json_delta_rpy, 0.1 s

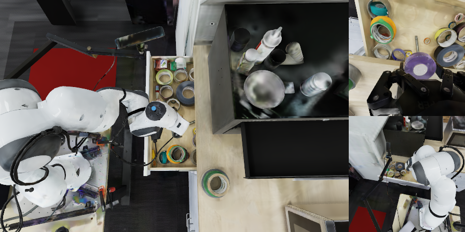R 507 222 91, 27 4 -96, -17 99 -1, 73. Camera 481 37 1091, 0 22 -97, 100 -1 0

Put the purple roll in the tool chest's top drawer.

{"arm": {"position": {"x": 11.6, "y": -8.9, "z": 20.3}, "rotation": {"roll": -0.2, "pitch": -0.8, "yaw": -0.3}, "grip": 0.40}}
